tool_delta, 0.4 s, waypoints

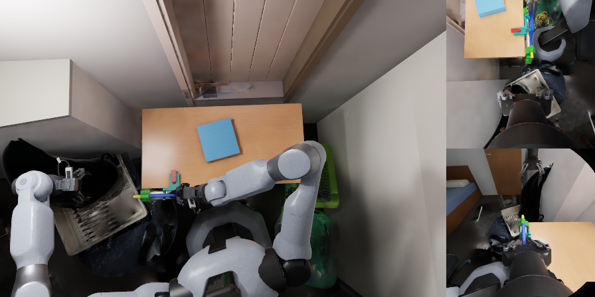R -228 1274 -24, -71 70 -4, -5 0 100, 14. L -543 1221 14, 17 99 0, 3 0 -100, 90. Camera 1363, 0 99 14, 100 0 0

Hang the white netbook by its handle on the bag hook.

R493500507500500500486 L500499499500501500500
